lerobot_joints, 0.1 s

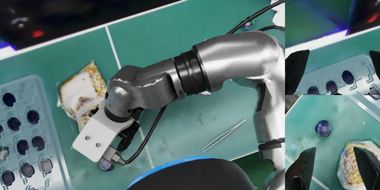R joints -100 -28 82 -8 49 33 47, 173 80 61, -33 40 -86, 78 62 -1, 51. L joints -39 60 13 4 -19 66 -46, 359 279 108, 73 -30 -61, -36 -93 3, 82. Camera 114 28 661, 20 -7 -98, -32 -95 0
{"right_j1.pos": -99.6, "right_j2.pos": -28.1, "right_j3.pos": 82.4, "right_j4.pos": -8.5, "right_j5.pos": 48.7, "right_j6.pos": 33.3, "right_j7.pos": 47.2, "right_grip.pos": 62, "left_j1.pos": -39.4, "left_j2.pos": 60.4, "left_j3.pos": 12.8, "left_j4.pos": 3.7, "left_j5.pos": -18.9, "left_j6.pos": 66.2, "left_j7.pos": -46.4, "left_grip.pos": 100}

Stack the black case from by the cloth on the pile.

{"right_j1.pos": -90.6, "right_j2.pos": -36.9, "right_j3.pos": 77.8, "right_j4.pos": -7.5, "right_j5.pos": 55.1, "right_j6.pos": 30.8, "right_j7.pos": 40.4, "right_grip.pos": 63, "left_j1.pos": -39.4, "left_j2.pos": 60.4, "left_j3.pos": 12.8, "left_j4.pos": 3.7, "left_j5.pos": -18.9, "left_j6.pos": 66.2, "left_j7.pos": -46.4, "left_grip.pos": 100}
